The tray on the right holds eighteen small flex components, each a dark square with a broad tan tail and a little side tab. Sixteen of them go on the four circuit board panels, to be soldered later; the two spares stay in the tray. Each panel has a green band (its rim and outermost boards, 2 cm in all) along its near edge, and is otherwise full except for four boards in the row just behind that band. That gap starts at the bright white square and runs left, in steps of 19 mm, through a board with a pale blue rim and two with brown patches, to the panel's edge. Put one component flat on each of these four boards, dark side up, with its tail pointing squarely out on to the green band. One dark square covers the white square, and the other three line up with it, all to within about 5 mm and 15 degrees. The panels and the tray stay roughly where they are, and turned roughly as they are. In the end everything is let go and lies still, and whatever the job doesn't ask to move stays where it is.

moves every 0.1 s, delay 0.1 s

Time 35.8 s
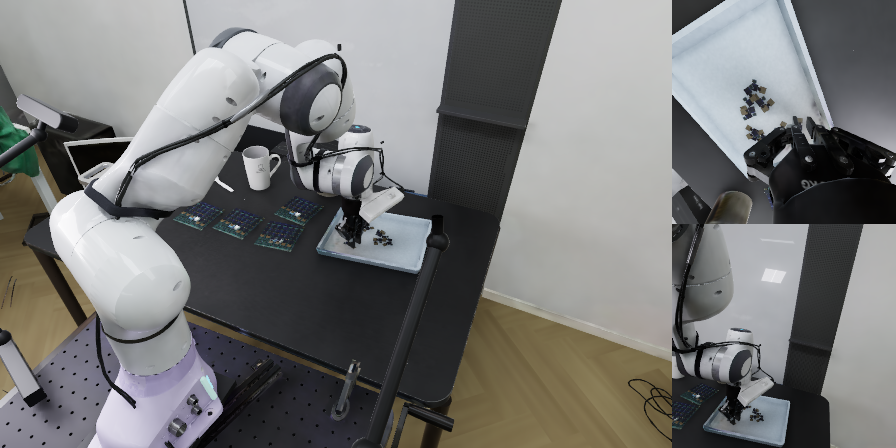C540 R510707486500600499431499428020e476560411

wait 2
R500504500e501502501
R499511501e501508504
R499515502e502511505
R499513502e501509505
R500508503
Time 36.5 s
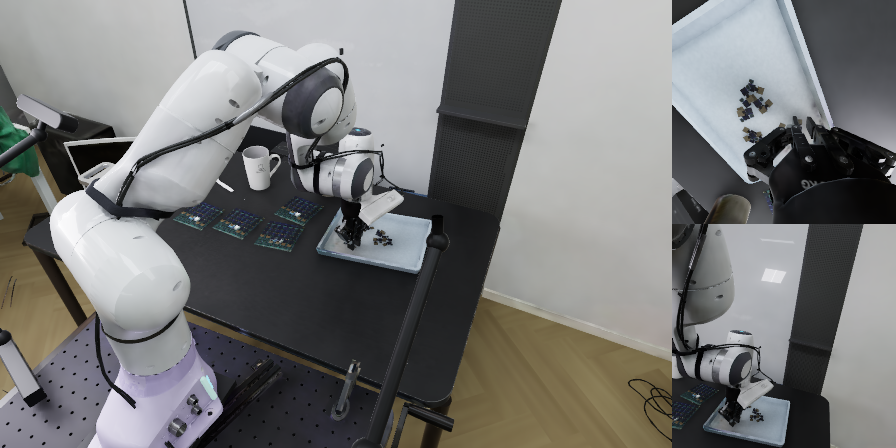C540 R510709486499600499431498428020e476561412

R501504504
R501501504
R501501504
R501501503
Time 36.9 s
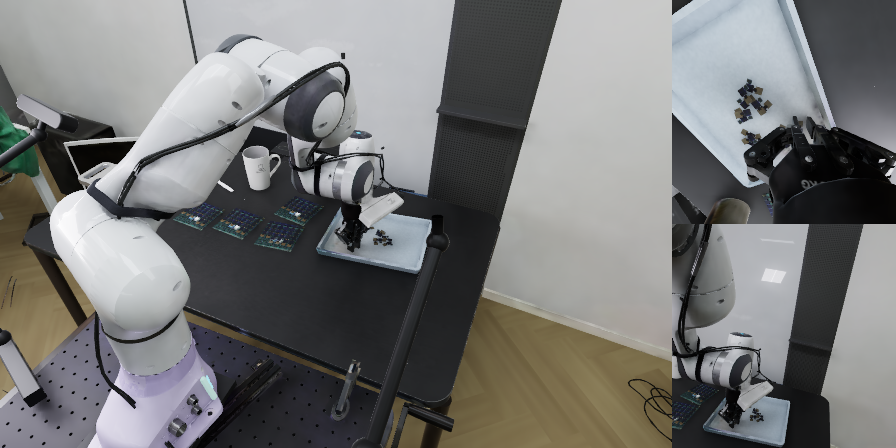C540 R510710486499600498430498428020e477562412

R500501503
R500501502
R501501502
hold
hold
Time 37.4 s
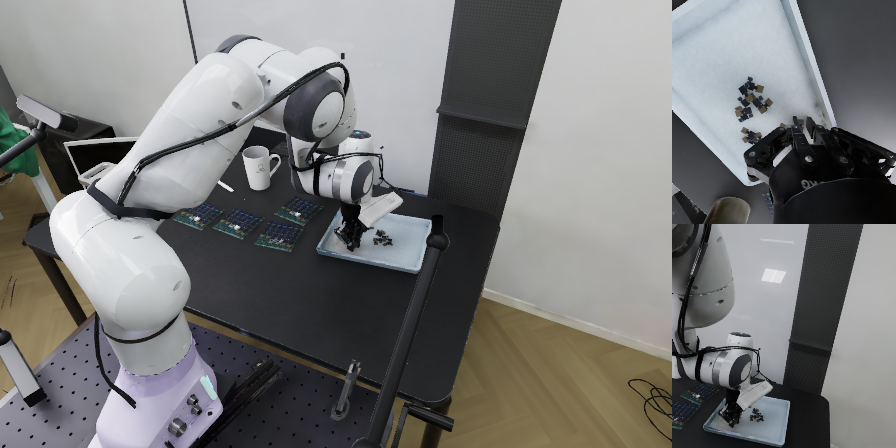C540 R509710487499600499431498428020e476563412

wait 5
R502500500501500499480
R502500500501500499480
R501500499501500499482
R500500498500500499490
